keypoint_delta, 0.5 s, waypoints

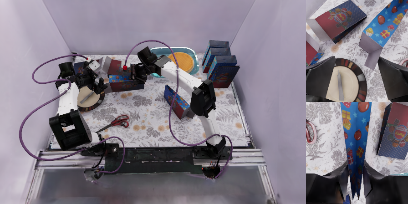R -93 768 571, -73 68 8, -5 -17 99, 25. L -272 750 558, 60 47 64, 68 11 -72, 90. Camera 942, 1 87 49, 100 -1 0

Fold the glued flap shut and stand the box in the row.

R500500500499496523501504474 L506490525496507505486497506
